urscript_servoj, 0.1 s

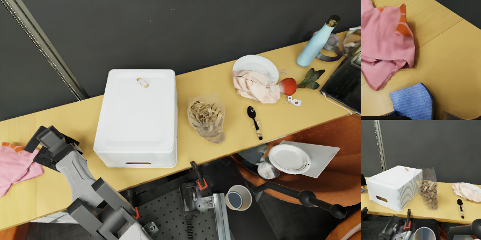R joints 39 148 119 -15 -17 -16, 467 423 22, 35 66 -67, 88 -47 -1, 74. Camera 150 0 827, 45 -7 -89, -15 -99 0
servoj([0.6739, 2.5859, 2.0751, -0.2644, -0.3013, -0.2710])
rq_move(0)

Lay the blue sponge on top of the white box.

servoj([0.6787, 2.5914, 2.0693, -0.2723, -0.2944, -0.2763])
rq_move(1)
